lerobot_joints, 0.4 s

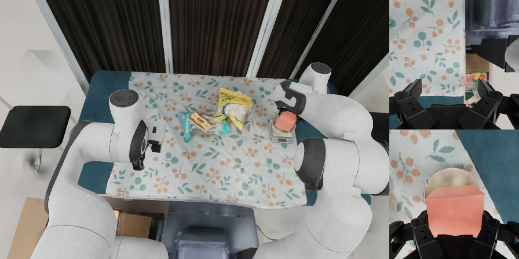R joints -6 23 -5 -110 3 133 -27, 616 -363 139, 0 1 -100, -51 -86 -1, 66. L joints -1 -39 0 -153 0 112 46, 325 241 295, -4 1 -100, -100 4 4, 85. Camera -20 57 1113, 49 1 -87, 4 -100 1
{"right_j1.pos": -5.5, "right_j2.pos": 23.1, "right_j3.pos": -5.3, "right_j4.pos": -109.8, "right_j5.pos": 3.1, "right_j6.pos": 132.9, "right_j7.pos": -27.2, "right_grip.pos": 77, "left_j1.pos": -1.0, "left_j2.pos": -39.4, "left_j3.pos": -0.3, "left_j4.pos": -153.4, "left_j5.pos": 0.4, "left_j6.pos": 111.7, "left_j7.pos": 45.5, "left_grip.pos": 100}

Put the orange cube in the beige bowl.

{"right_j1.pos": -5.5, "right_j2.pos": 25.1, "right_j3.pos": -5.3, "right_j4.pos": -106.8, "right_j5.pos": 2.9, "right_j6.pos": 131.7, "right_j7.pos": -26.4, "right_grip.pos": 30, "left_j1.pos": -1.0, "left_j2.pos": -39.4, "left_j3.pos": -0.3, "left_j4.pos": -153.4, "left_j5.pos": 0.4, "left_j6.pos": 111.7, "left_j7.pos": 45.5, "left_grip.pos": 100}
